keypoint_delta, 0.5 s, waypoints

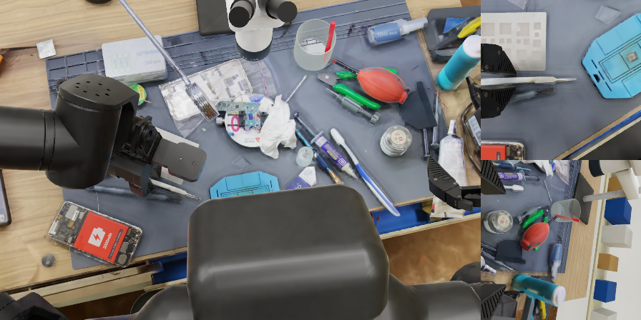R 340 897 288, -32 58 75, 91 -3 41, 108. L -161 1028 262, 0 100 1, -38 1 -92, 16. Camera 1050, 0 96 28, 100 0 0

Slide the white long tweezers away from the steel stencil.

L499509499501499505498499497
